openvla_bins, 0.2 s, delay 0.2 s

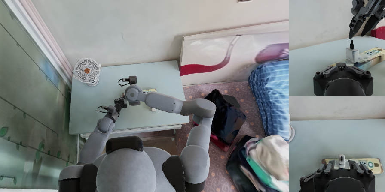R -71 -42 1304, -5 -11 99, 99 -10 3, 42. L -115 -14 1385, 40 -64 65, 91 37 -19, 0. Camera 1268, -2 -43 -90

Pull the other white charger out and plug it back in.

128 130 140 128 128 128 121 128 128 128 128 128 128 0
